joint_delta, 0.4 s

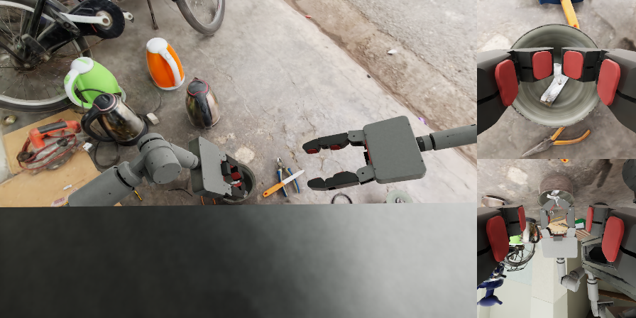R joints 147 -29 -13 68 -18 62 52, 423 -244 252, 0 85 -53, -100 1 1, 106. L joints -95 -97 145 -89 -13 71 28, 427 -15 80, 8 -48 -87, -99 -11 -3, 2. Torso joints 31. Base. Camera 139 1 948, 41 -1 -91, -1 -100 0

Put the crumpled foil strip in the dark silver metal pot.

L494494500521499496500498 B500500500
